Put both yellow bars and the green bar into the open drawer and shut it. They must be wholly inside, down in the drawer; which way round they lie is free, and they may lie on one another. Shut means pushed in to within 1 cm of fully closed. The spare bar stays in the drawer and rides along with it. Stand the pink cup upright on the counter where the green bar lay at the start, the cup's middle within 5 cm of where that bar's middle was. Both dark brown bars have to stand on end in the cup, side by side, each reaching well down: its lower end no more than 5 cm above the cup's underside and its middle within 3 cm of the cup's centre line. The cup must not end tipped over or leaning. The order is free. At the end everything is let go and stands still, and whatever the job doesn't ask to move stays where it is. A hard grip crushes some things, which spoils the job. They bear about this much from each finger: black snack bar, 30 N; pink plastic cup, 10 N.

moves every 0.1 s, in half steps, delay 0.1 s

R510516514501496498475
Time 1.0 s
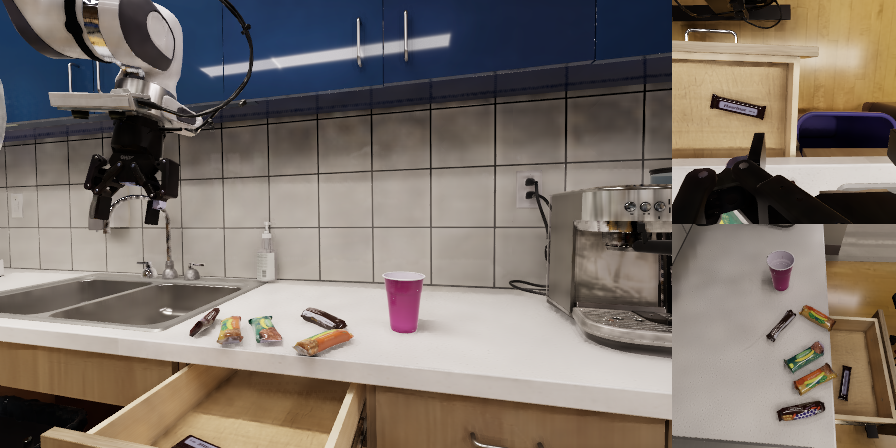C502 R418508378488599488402490518087e437409273

R519532528504490498475
R536560553505482496478
R552582572506476495488
R563598584507470493500
R567604592507468493500
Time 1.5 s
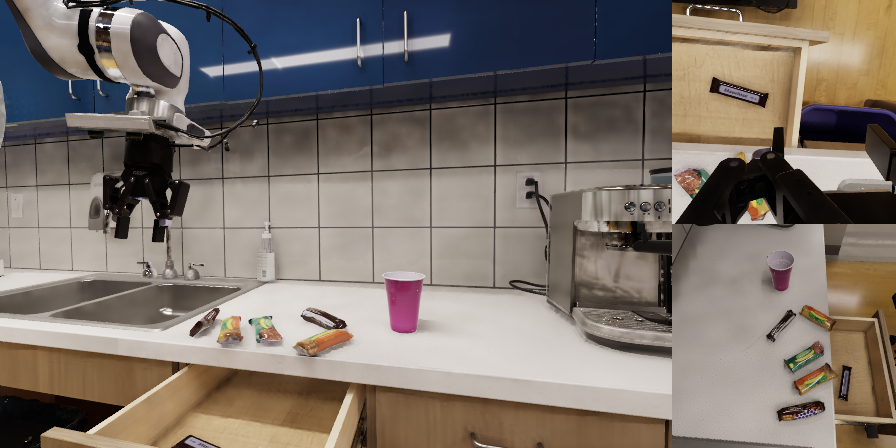C502 R423517386490599491401491509062e438410280

R568602598507466493500
R565600602509466494500
R565598605509466494500
R565598605509466494500
R563594601507468493500
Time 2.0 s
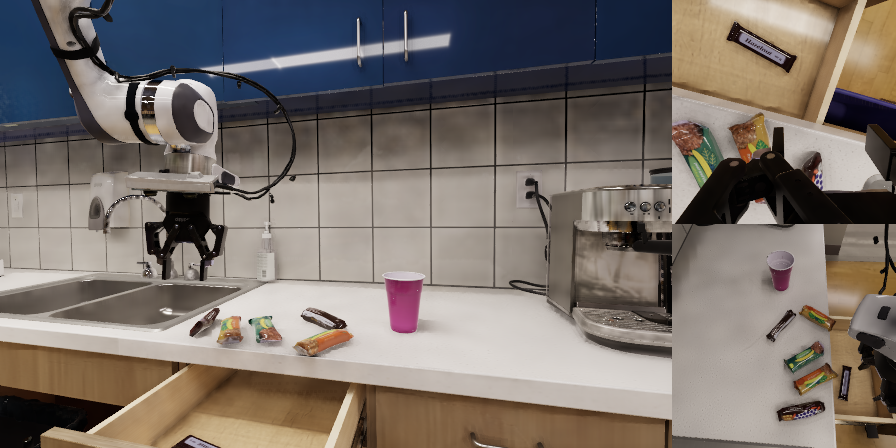C502 R434536401495600495401494489062e440414299

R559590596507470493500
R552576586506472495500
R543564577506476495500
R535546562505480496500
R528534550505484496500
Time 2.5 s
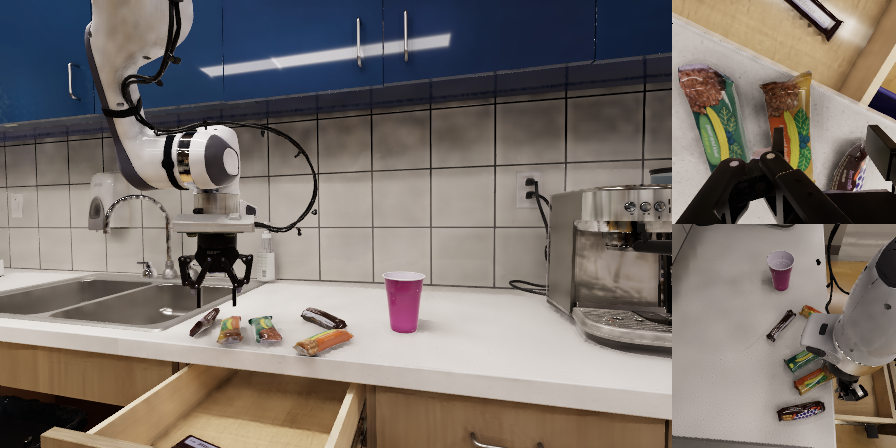C502 R443551414498600498403497475062e443420315

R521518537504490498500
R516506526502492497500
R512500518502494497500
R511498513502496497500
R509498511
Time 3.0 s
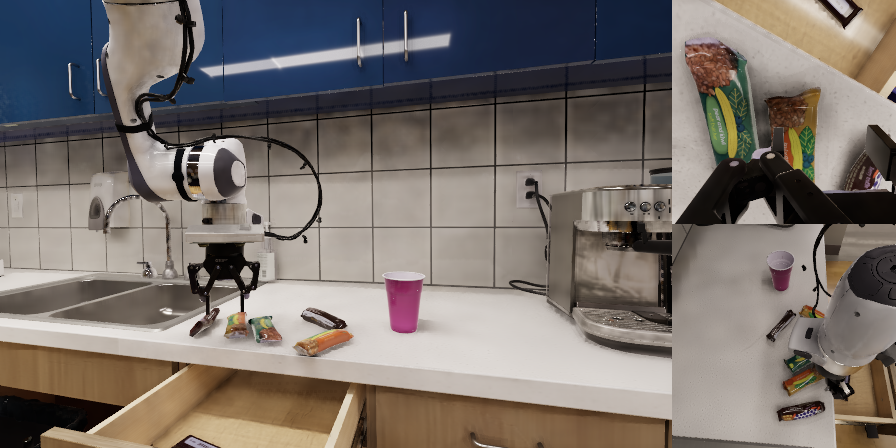C502 R444554417498600499404498472062e444423319

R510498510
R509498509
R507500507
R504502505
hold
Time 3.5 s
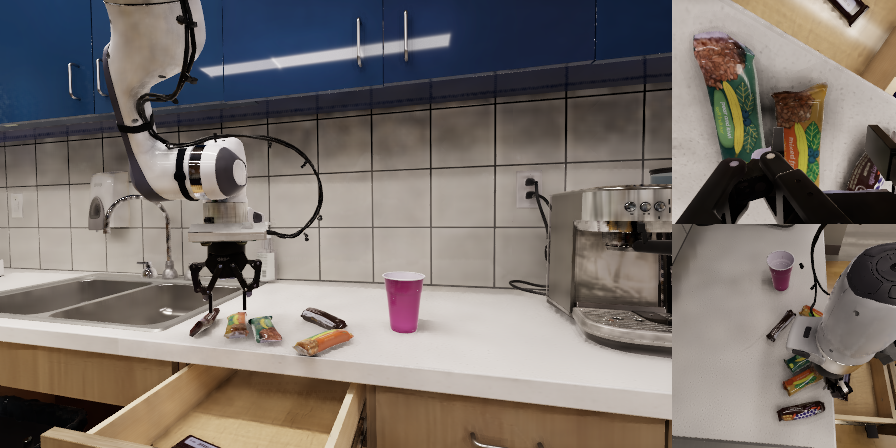C502 R445553418499600500404499471062e444423319

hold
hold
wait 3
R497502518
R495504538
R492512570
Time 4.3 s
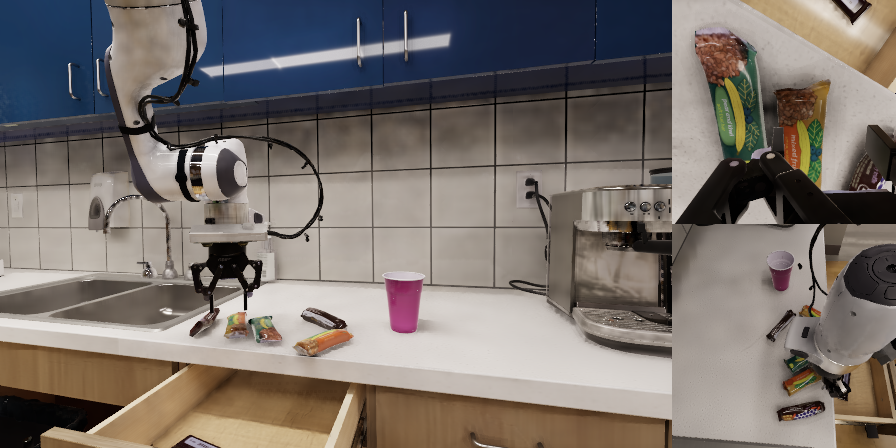C502 R445553420499600501404500470062e444425321

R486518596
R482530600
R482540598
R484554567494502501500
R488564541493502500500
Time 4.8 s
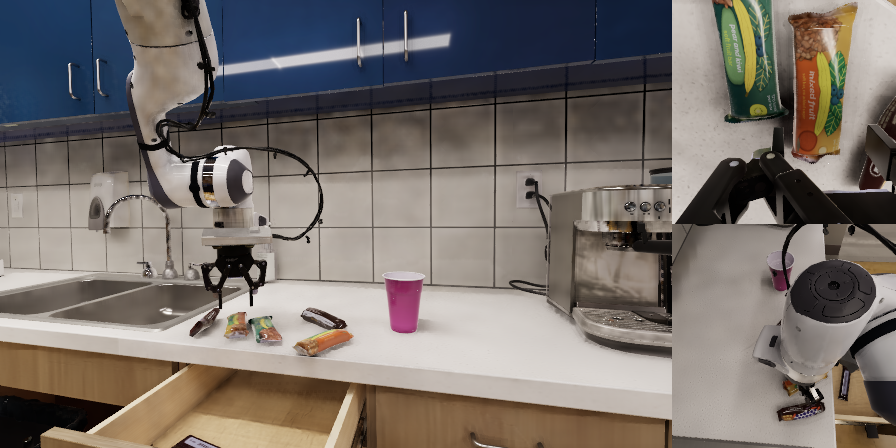C502 R444557436499600502405500469062e445433330

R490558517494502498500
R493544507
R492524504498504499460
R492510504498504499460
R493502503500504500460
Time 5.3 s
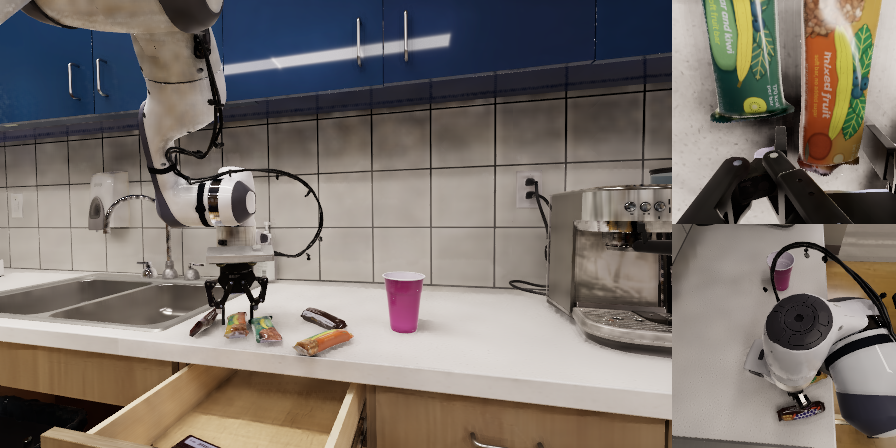C502 R444566438499600500405499469049e445439336

R493502503501504498460
R493502503500504500460
R494504501498504499460
R494480501498504499460
R494456501
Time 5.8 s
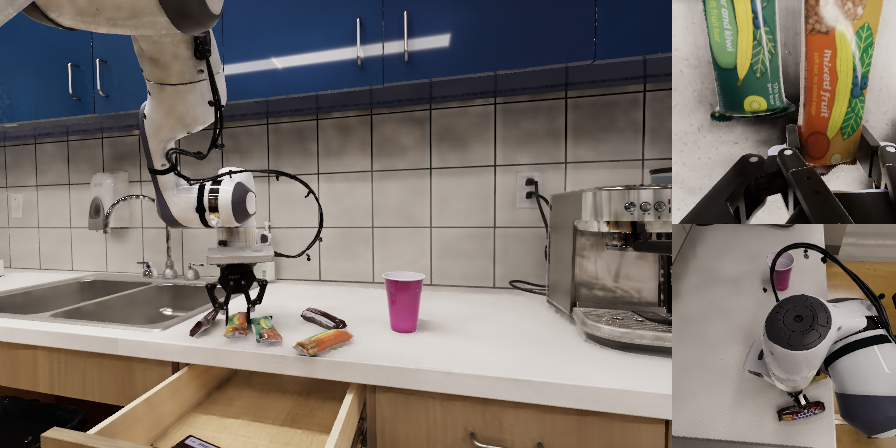C502 R444566438499600500405499469043e445439336

R493434500
R493416493
R492420487
R490430483
R488452482
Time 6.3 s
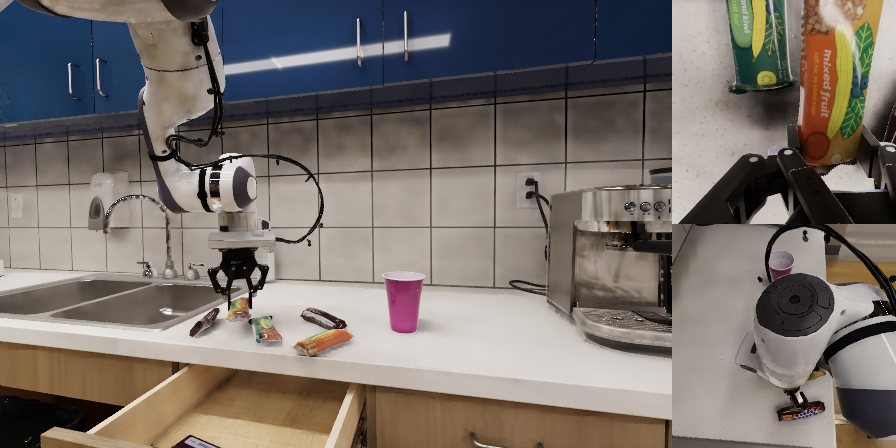C502 R445557440499600501405500469043e445437334

R487472481
R487484481
R487490481
R486490482
R486490482
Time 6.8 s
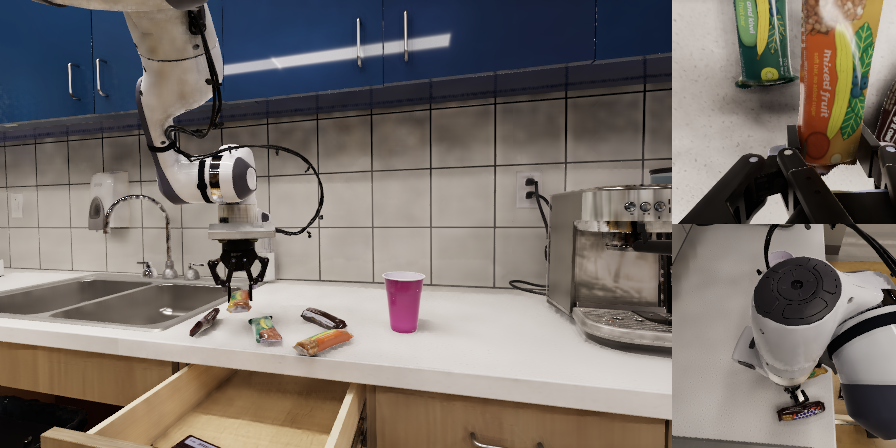C502 R445554440500600501405500469043e445435333

R487490484
R489490487
R494492491
R497496493
R499500494
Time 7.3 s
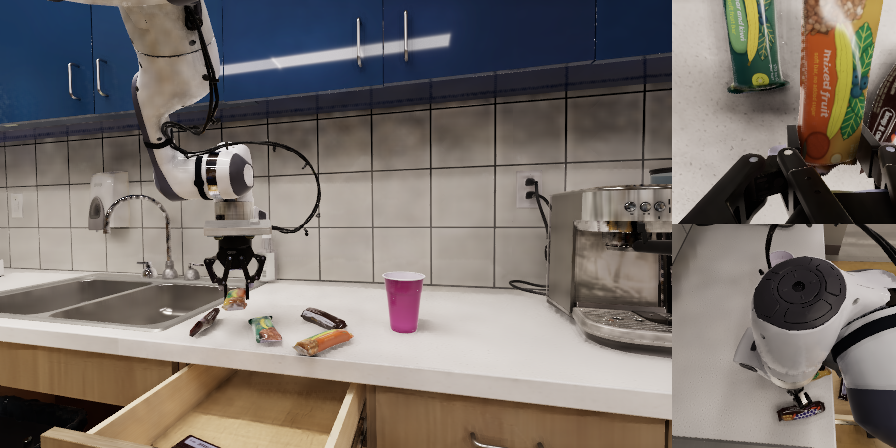C502 R443552438500600499405499470043e444434332

R500502497
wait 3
R502502504
R502502504
R502502504
R502502504
R502502504
R499502477504506501490
R495502452507512500490
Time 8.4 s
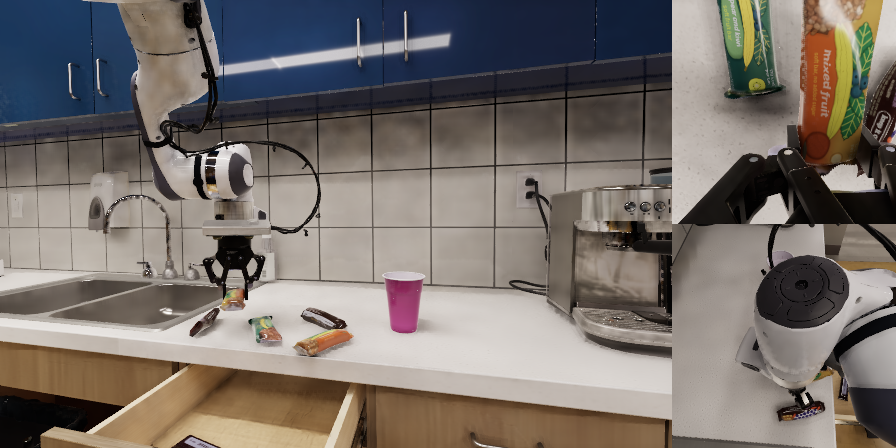C502 R443552438499600499404499471043e444432330

R493500407510522500490
R490494370510530500490
R486490343513534499490
R484486326513536499490
R483496321516536499490
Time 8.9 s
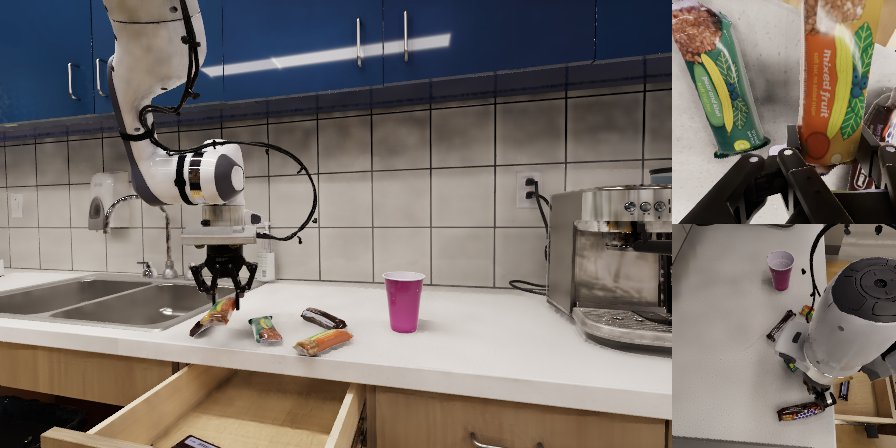C502 R441554420499600506401499488043e443424320

R482508322517538500490
R485544345517532500490
R488576369517528500490
R493610414516518499490
R496632450516510499490
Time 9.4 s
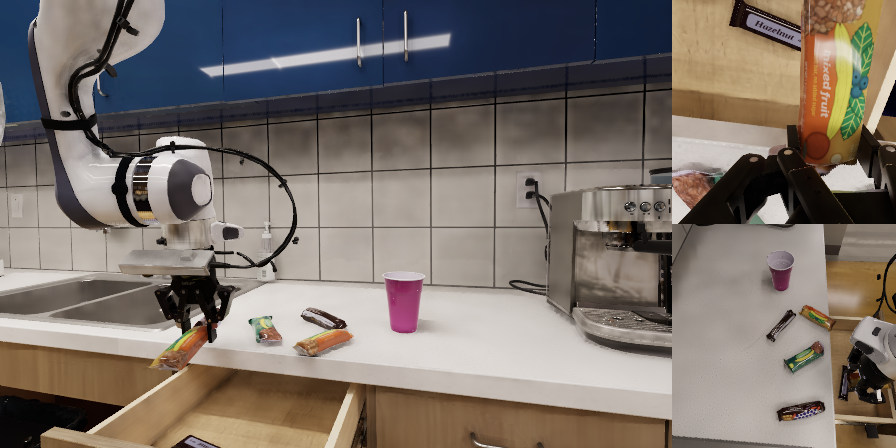C502 R439564393500599516400499509043e440418309

R496644482514502498490
R496654502511500498490
R494644513510498497490
R494630518507496497490
R495600524504496498490
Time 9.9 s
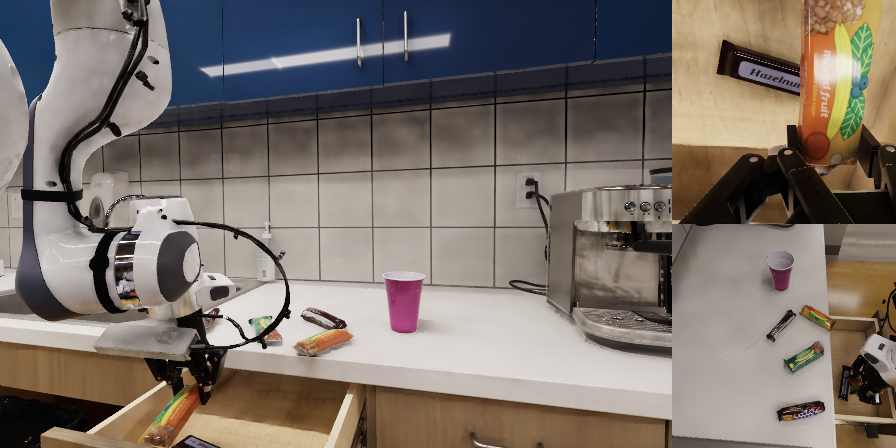C502 R439587388501597523401498512043e437427324

R496576527
R496548527502496497521
R495530524502496497521
R493518520501498498521
R494512515503498500514
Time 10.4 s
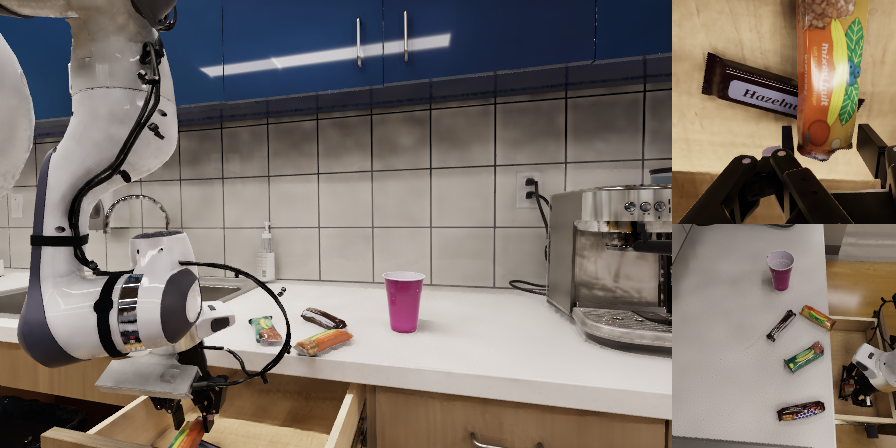C502 R439596390502597524401499511059e435436334

R495510514503498500505
R496510512
R496512509
R496510509
R495508507
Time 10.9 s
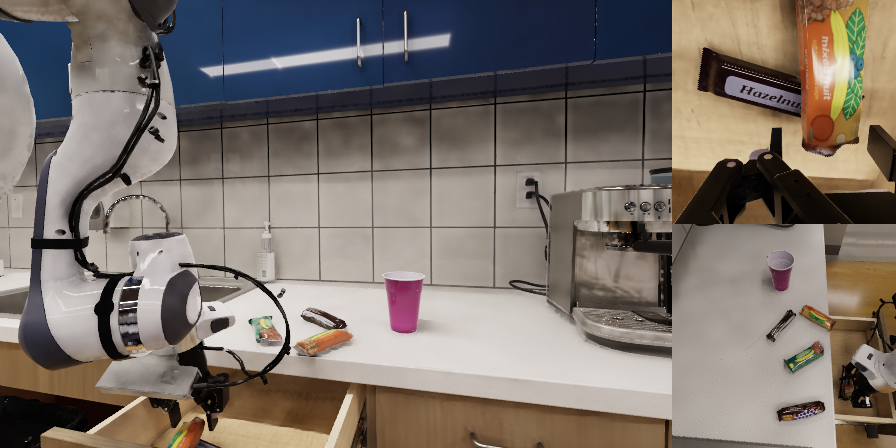C502 R438596391502597525401499511064e434437335

R497506505
hold
hold
hold
hold
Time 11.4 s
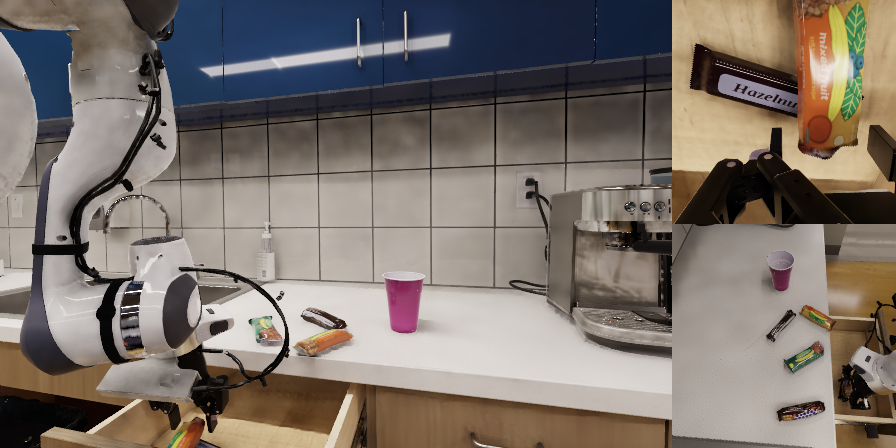C502 R438597391502597525401499510064e433438335

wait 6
R500470500
R501444498
R500398497496506502500
R503362490492512501500
R502334484488520504500
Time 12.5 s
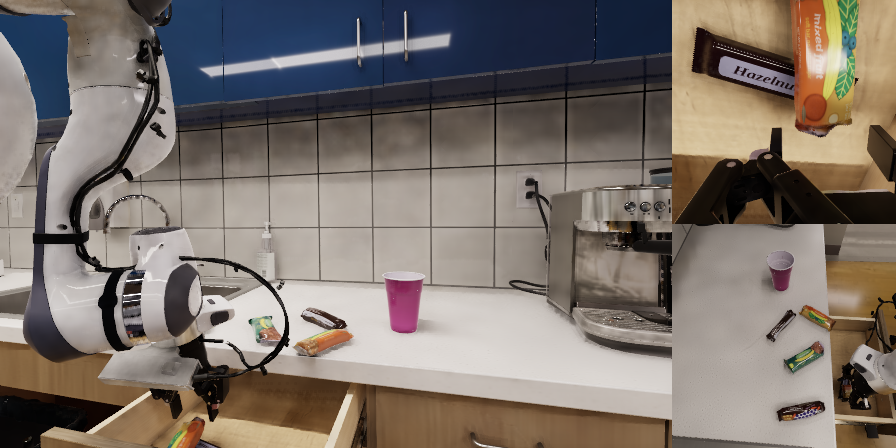C502 R438589394502597525401499512064e435432328

R501318478488526506500
R510320475487532508500
R523326475484538508500
R560358481483542510514
R589388492483544510514
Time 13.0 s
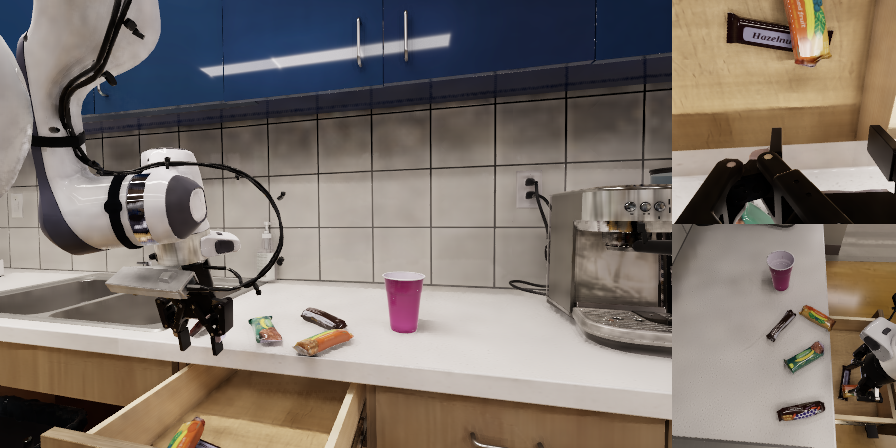C502 R442559395504598518405498532067e440416306

R619436506483542510511
R636472516484540508500
R640500524484536508500
R638516530485532511500
R633524538485528511500
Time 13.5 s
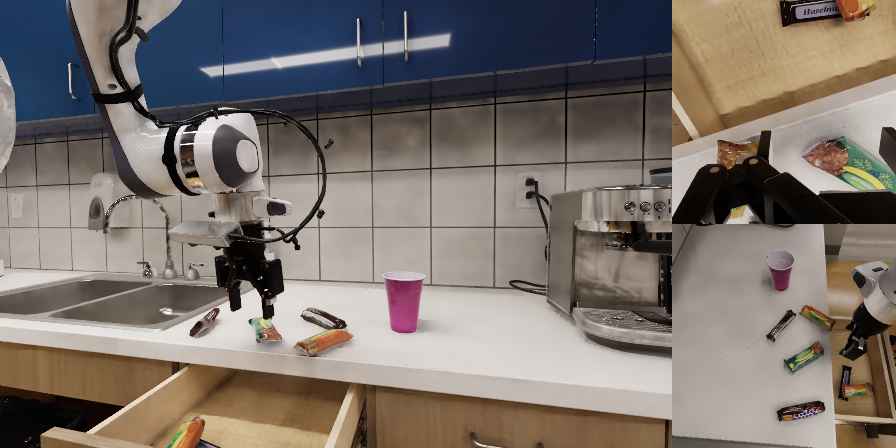C502 R469549396505599510418498557078e445414300

R627528542485526511500
R609526541486520510500
R593524539489516509500
R564520534491512509500
R542516527493508510500
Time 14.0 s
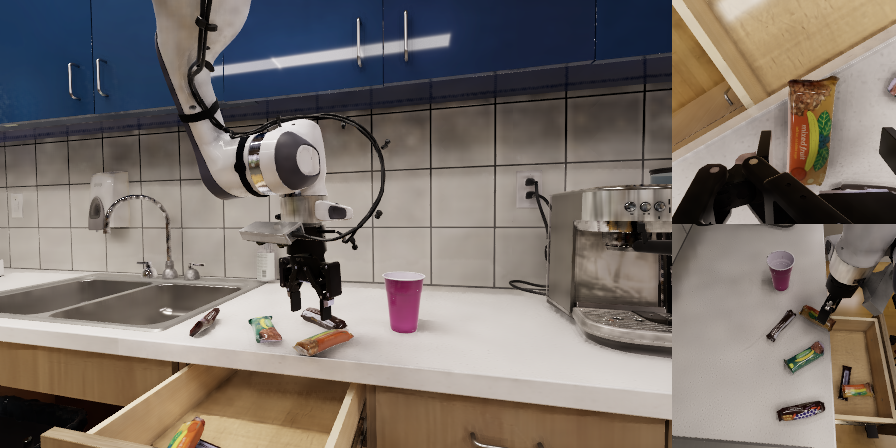C502 R492552401504600503429501570078e450419310

R518512520494502508500
R501510516496498509500
R490508510497496508500
R487506508499496509500
R485506507499496509500
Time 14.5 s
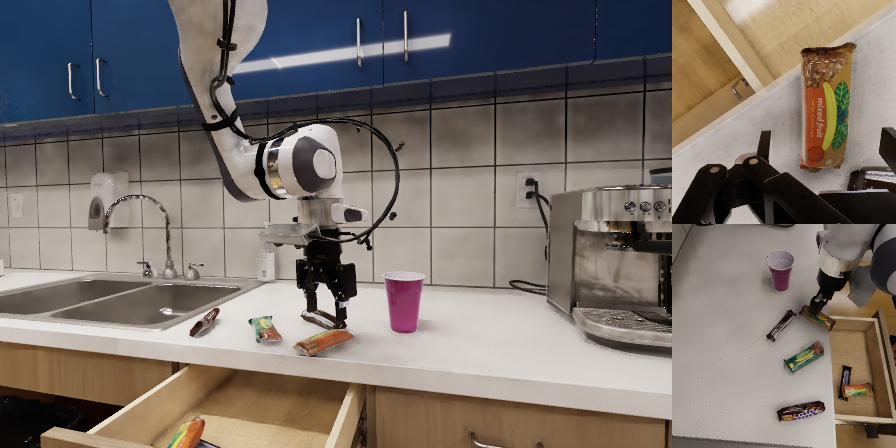C502 R496553403504600502431501572078e451421314

R487506505499496509500
R488506506498496506500
R492504504499496504500
R495502504
R496502502
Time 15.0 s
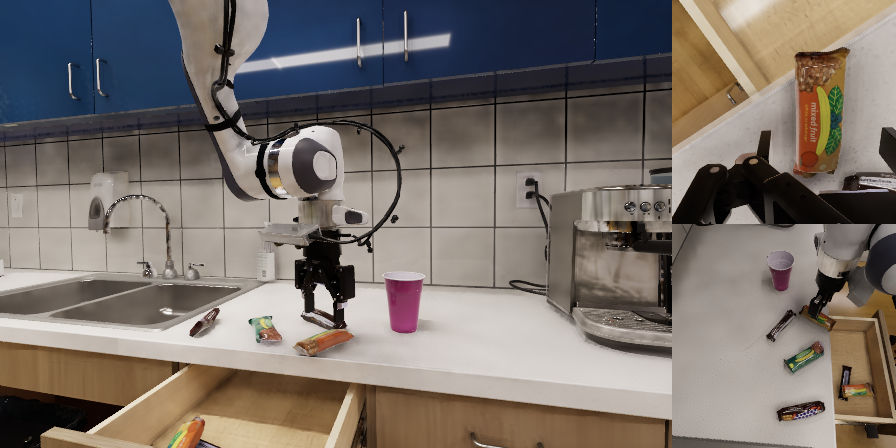C502 R494553403500600501429499571078e451422315

hold
hold
hold
hold
hold
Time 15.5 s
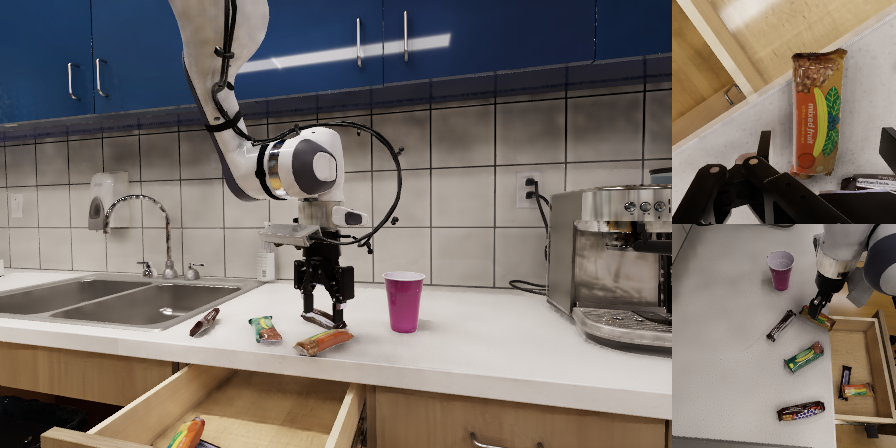C502 R494554403500600501429499571078e452422316

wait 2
R500518500500502500500
R502538501
R502558501
R505570503
R507564505
R505554506
R505534506502502497460
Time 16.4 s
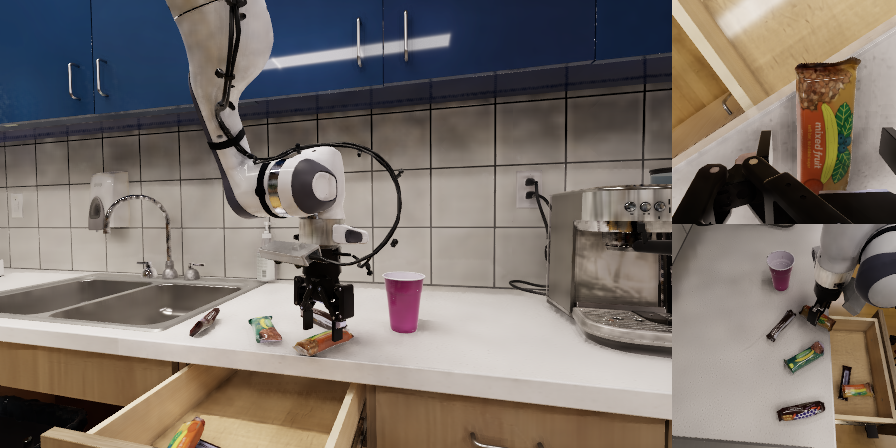C502 R494564402499600499430500571078e453425320

R506518509504502498460
R505508511504502498460
R505504511504502498460
R504504508504500498460
R504506508504500498460
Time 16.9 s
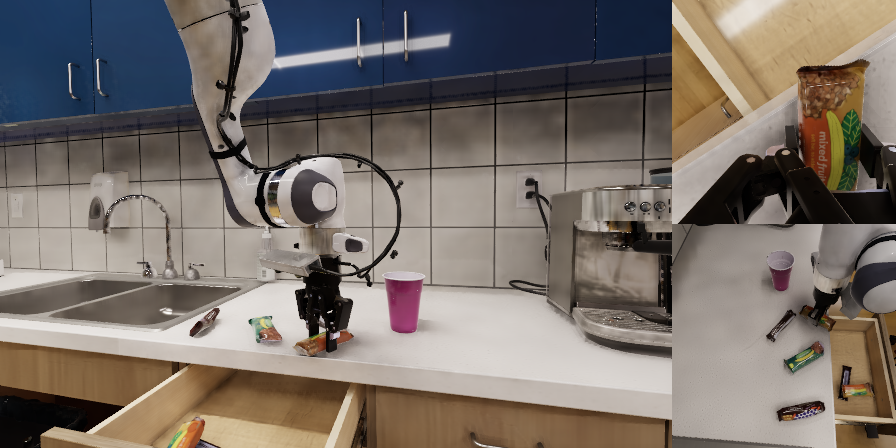C502 R494566403499600499430500572042e453426322

R505484506504500498460
R505460506504500498460
R504438505501500498460
R503418500
R500420493
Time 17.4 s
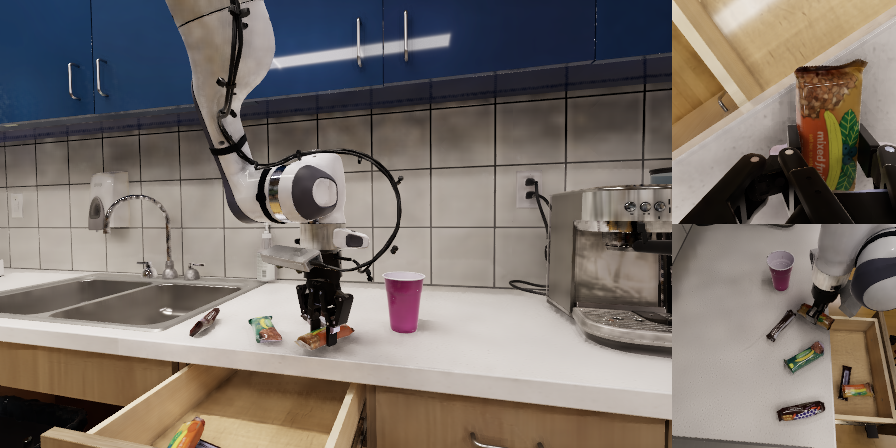C502 R494561405499600501430498572042e453425320

R502428487
R502452484
R502472484
R502484484
R503490482496502495490
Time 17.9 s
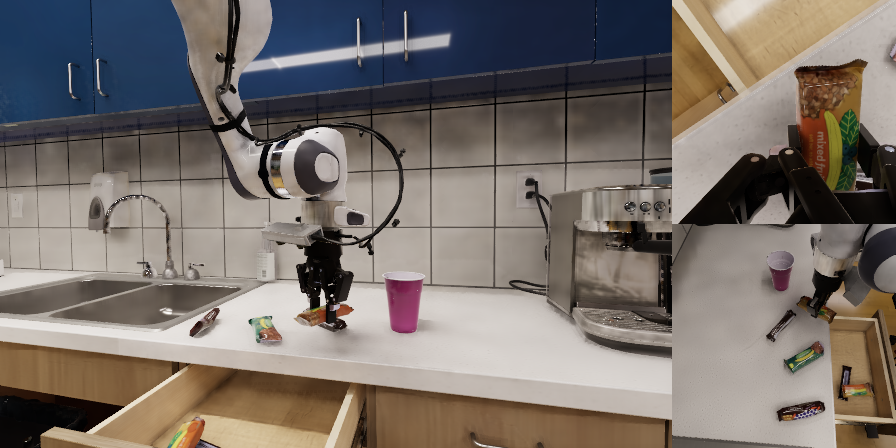C502 R494553406498600502430497571042e452422316

R503490482496502495490
R502490484496502495490
R500492486
R496492488
R496494492
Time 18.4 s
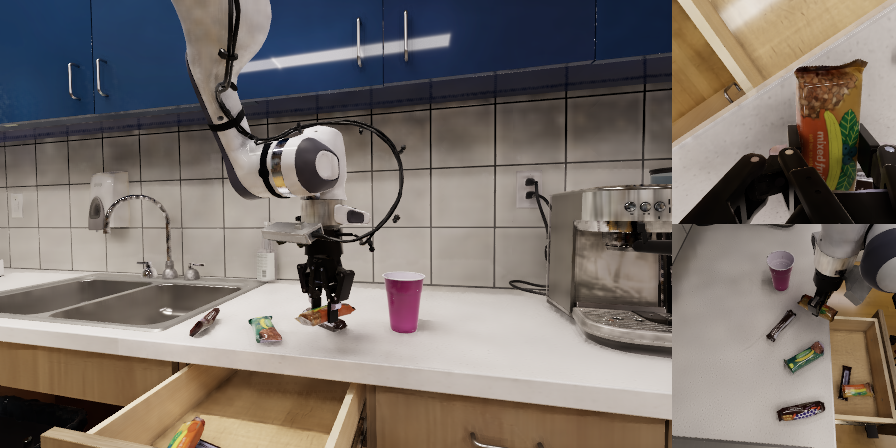C502 R495553404500600501430499572042e452422316

R496496495
hold
hold
hold
R503502502
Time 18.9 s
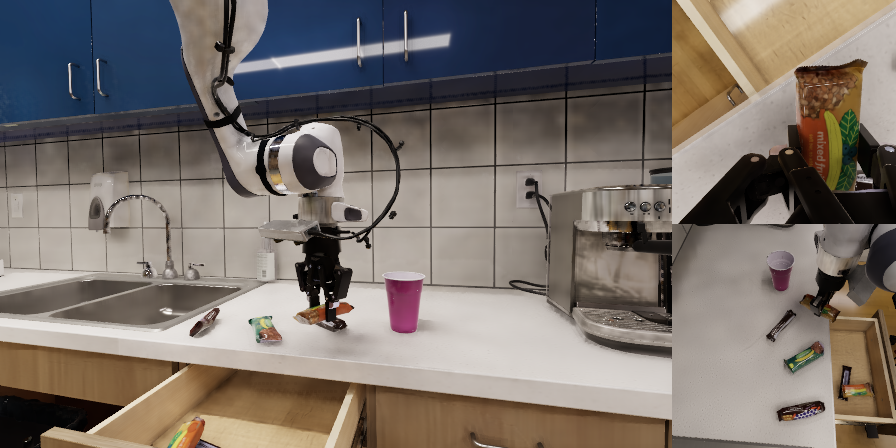C502 R494552403500600500431500572042e451420313

R503502502
R502502504
R500502503
R500502503
R500502503
R500502503
R491502481500492500490
R479502461500486500490
R460502422502474501490
R443496393503464500490
R433498374504458501490
R425500363506456502490
R429530376508458503490
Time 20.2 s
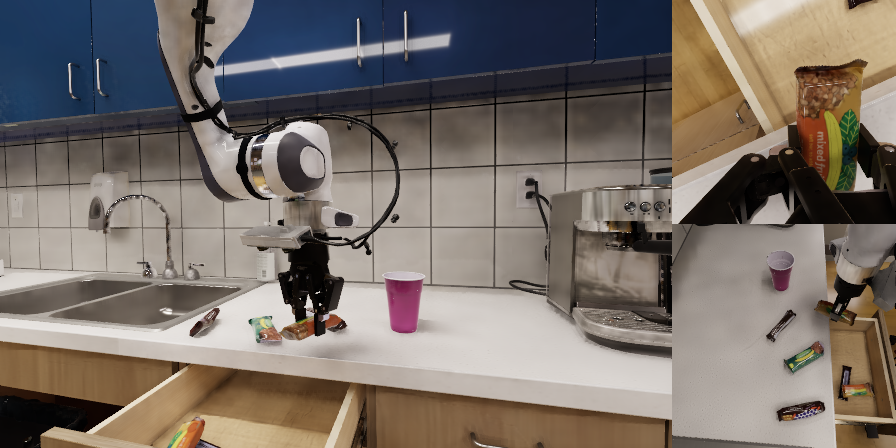C502 R487555386500600497419502559042e450417306

R437560389508462503490
R456596424507472500490
R472622456506480499490
R487640484504488501490
R499654502503494500490
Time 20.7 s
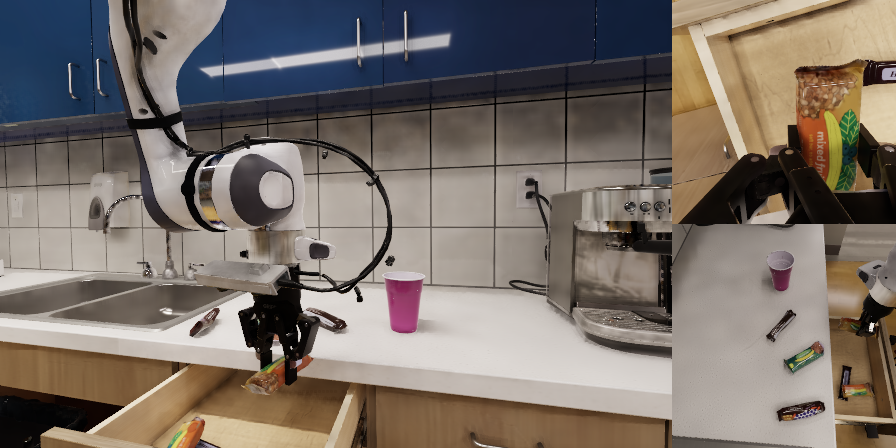C502 R477569371499600500411500545042e449417305

R507656510
R514654515
R516636519
R515618520
R515592520
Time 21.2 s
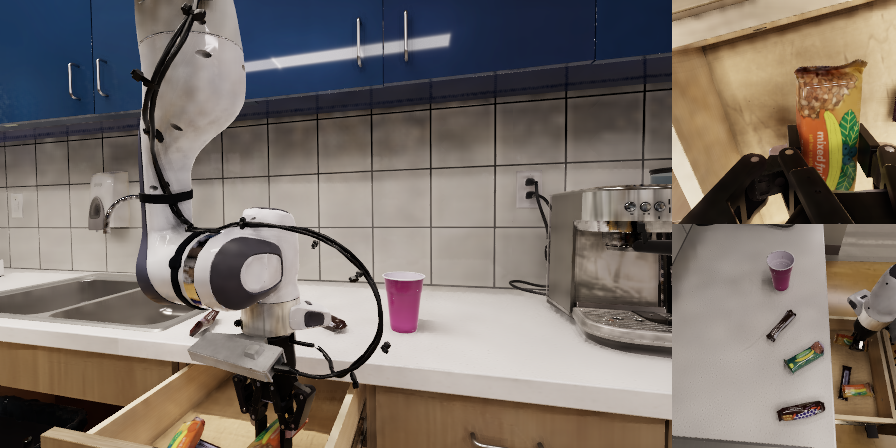C502 R477594370500600499410501544042e454429325

R512568518
R510544517504498501522
R510526514504498501522
R508514513504498501522
R509508511504498501515
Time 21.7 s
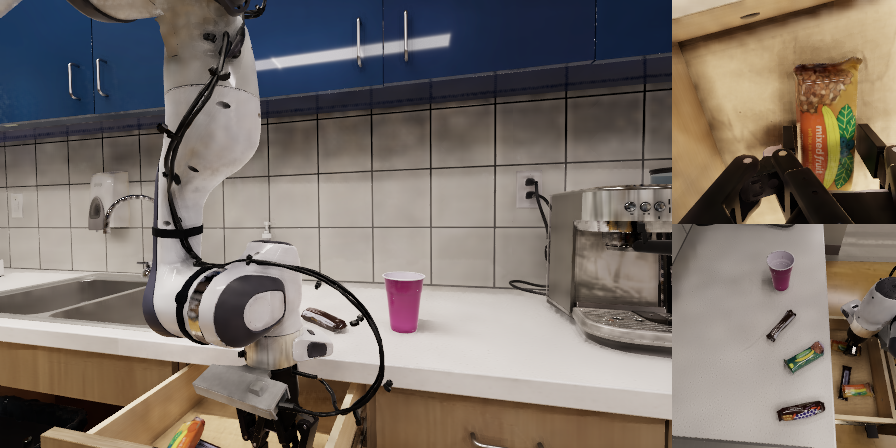C502 R478602371500600499410501544058e457436332

R509506509504500501506
R507506507
R508508506
R507508505
R505506503
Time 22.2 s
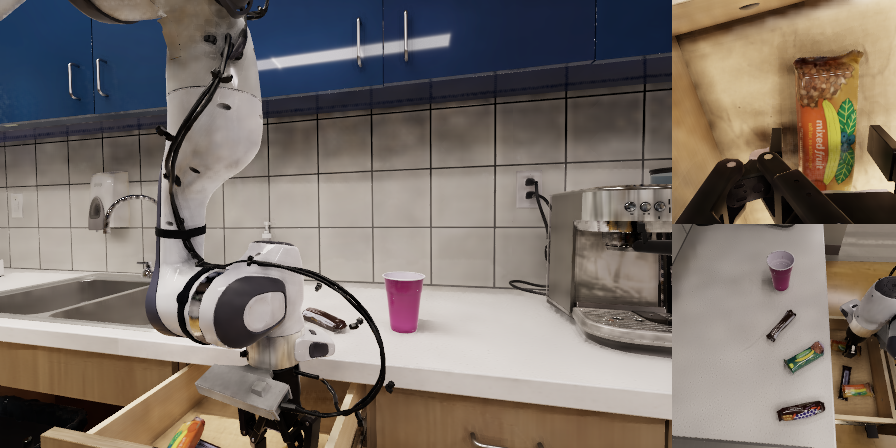C502 R478602372500600500410500544064e458437332

R502504501
hold
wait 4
R500472500
R500446500500498500500
R500400500500492500500
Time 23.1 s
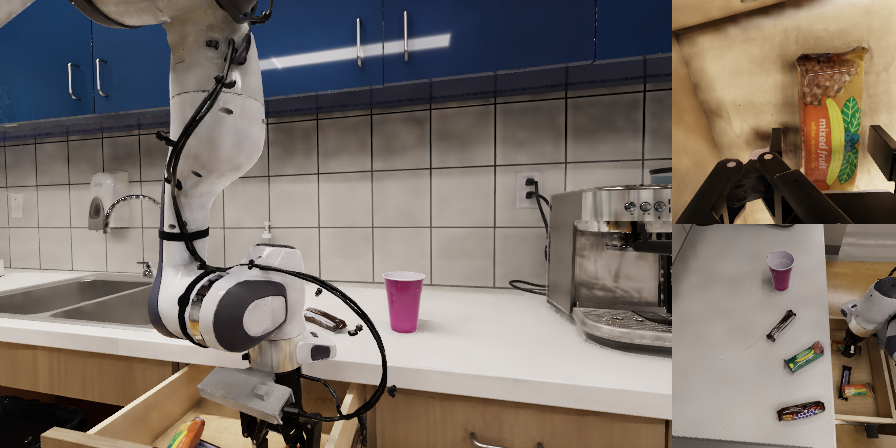C502 R479602373500600501410499544064e458435330

R497360493499484502500
R493330485497474500500
R489314477497466500500
R486312475497460500500
R484314474496456502500
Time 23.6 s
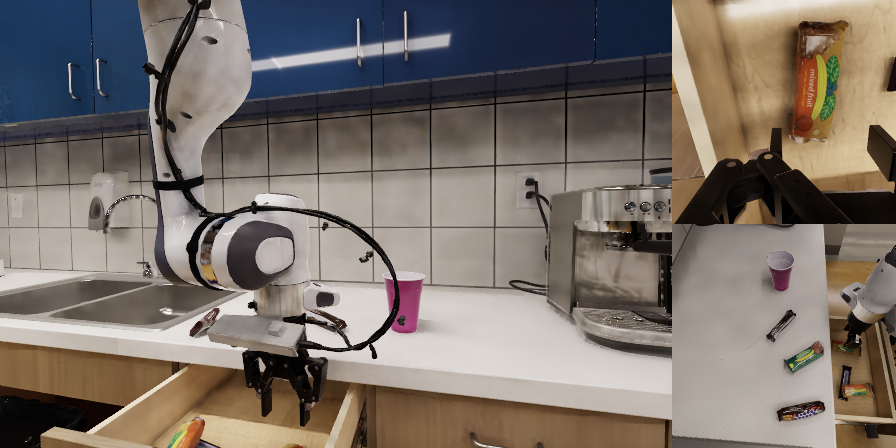C502 R480581377500600502405499532064e453424318

R476332495496452499514
R473350517496448499514
R462390557497446498511
R455426591497446498500
R452468616494450498500
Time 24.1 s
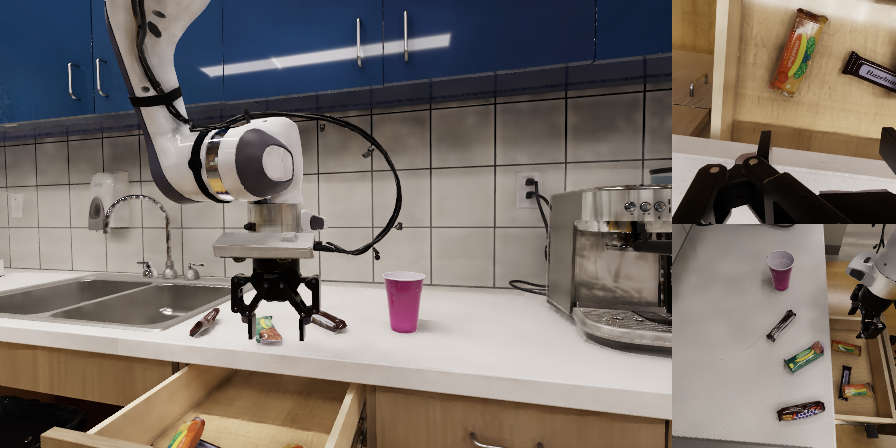C502 R475552385498600504400498499078e447414299

R453498631492452497500
R457518636492456497500
R462530640492460497500
R468530624491466499500
R474526609491470499500
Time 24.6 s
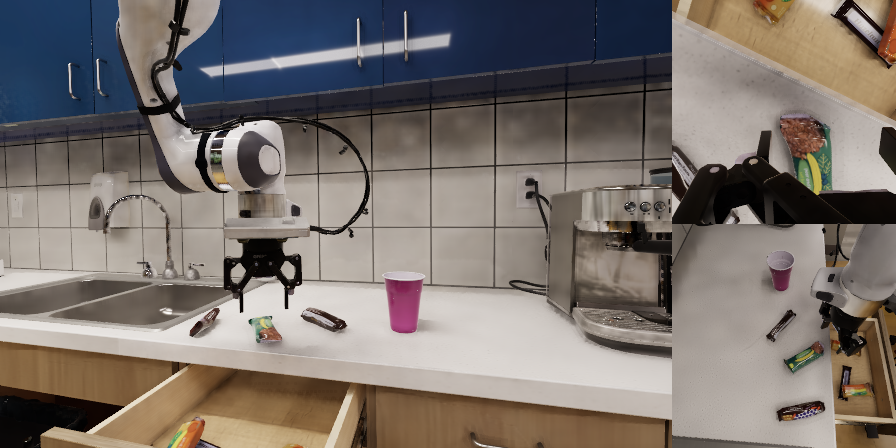C502 R466550406498600503404499474078e446418309

R482518583492478497500
R489512563494482498500
R496506537494488498500
R503502517495494497500
R505500503495498497500
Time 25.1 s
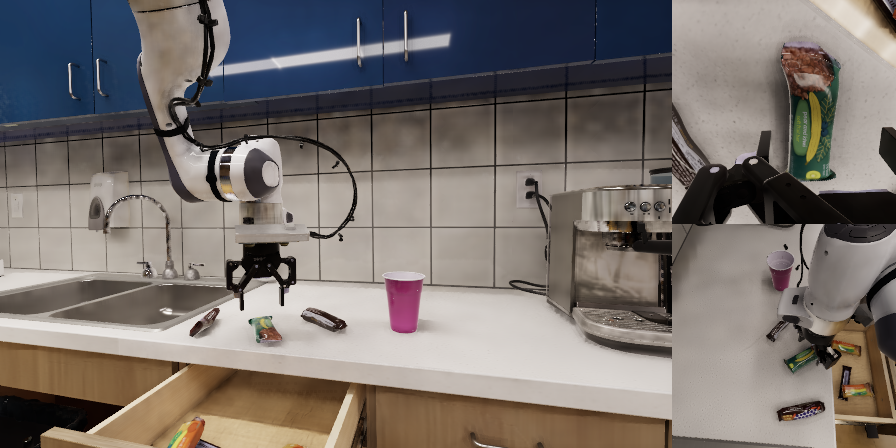C502 R462554421498600502408499462078e447424320

R504498498495498497500
R503498495495498497500
R503498495495498497500
R505500496495498497500
R505500496
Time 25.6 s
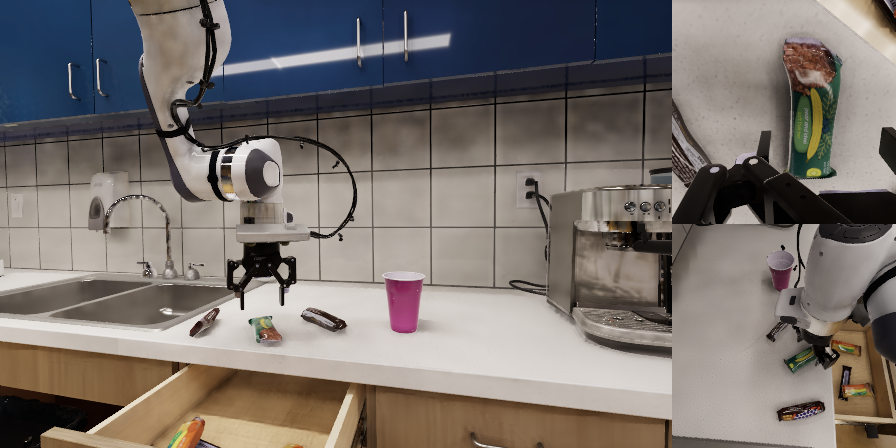C502 R462553421498600501408498461078e447425321

R506502499
R504502501
hold
hold
hold
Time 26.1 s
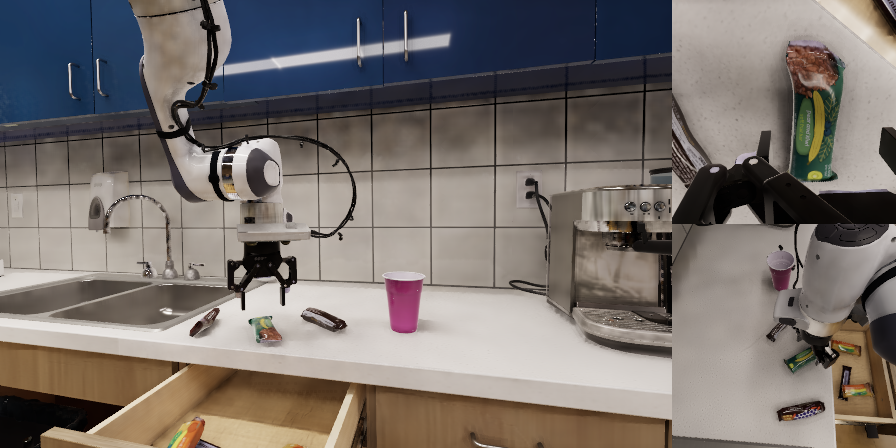C502 R463554421499600500408499460078e447425322

hold
hold
R502518501
R504538505500498500500
R504558505
R503570510
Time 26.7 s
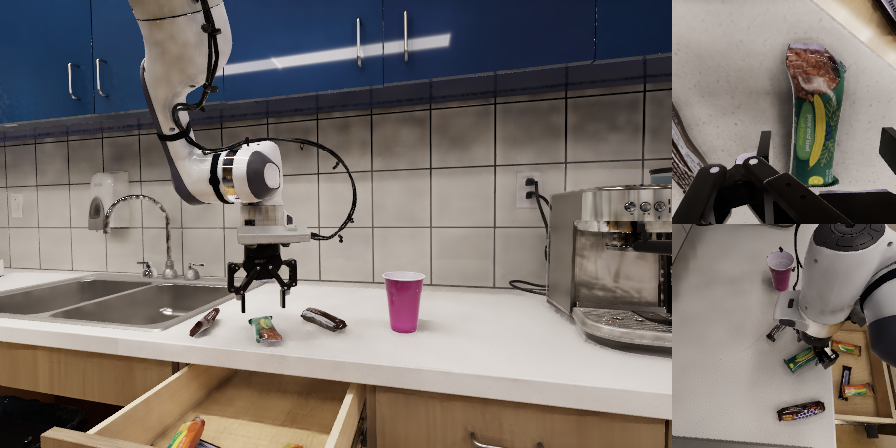C502 R463557420499600498408499460078e447427323

R504562512
R504550512
R504530512504498501460
R502516511504498501460
R502506511504498501460
